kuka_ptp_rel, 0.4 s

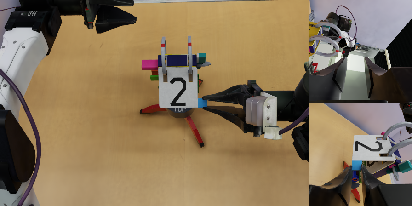R joints 20 88 44 46 -71 -37, 301 -28 223, -3 100 -1, 79 3 62, 17. L joints -2 117 105 -1 88 -96, 436 123 344, 1 -100 -2, 32 -1 95, 33. Camera 2 -2 854, 43 12 -90, 6 -99 -10

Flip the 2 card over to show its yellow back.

R: PTP_REL {A1 -0.77, A2 -1.90, A3 7.02, A4 -7.67, A5 -0.49, A6 24.70}
R: GRIP(3.4)
L: GRIP(33.8)
